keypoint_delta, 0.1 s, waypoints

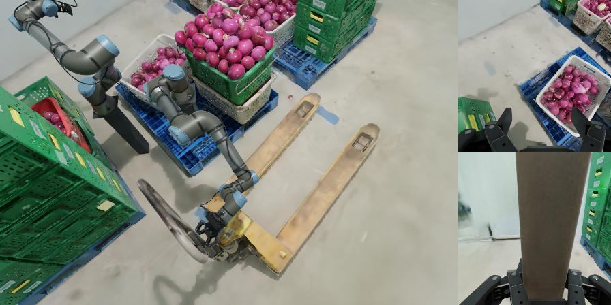R -321 1340 173, -72 21 -66, -67 4 74, 53. L -1111 955 1446, -5 87 50, 99 0 10, 88. Camera 1894, -11 89 44, 99 12 0

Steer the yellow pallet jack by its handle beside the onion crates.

R510498506474505529528502468
